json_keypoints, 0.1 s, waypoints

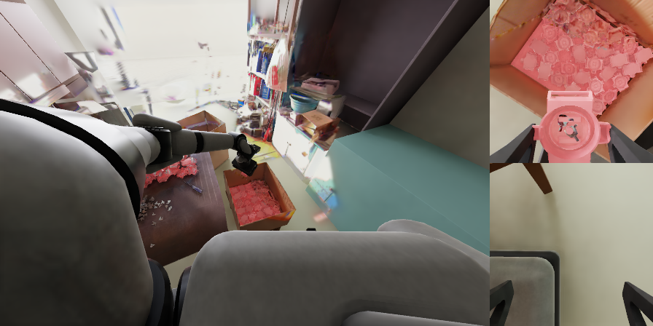R 242 -275 -280, 38 1 -93, 0 -100 -1, 89. L 517 51 35, 23 -15 -96, -60 -80 -2, 57. Base. Camera 65 62 565, 69 0 -72, 1 -100 1
{"right": {"points": [196.3, -276.1, -169.3, 242.0, -220.8, -279.9, 241.7, -329.9, -280.8]}, "left": {"points": [489.5, 68.8, 150.2, 494.3, 19.8, 34.2, 540.4, 81.5, 35.6]}, "base": [0.0, 0.0, 0.000]}

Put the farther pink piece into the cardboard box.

{"right": {"points": [197.7, -276.3, -169.7, 242.6, -221.2, -280.7, 241.8, -330.3, -281.6]}, "left": {"points": [505.3, 48.9, 137.2, 512.2, 1.6, 21.6, 551.2, 61.0, 21.4]}}
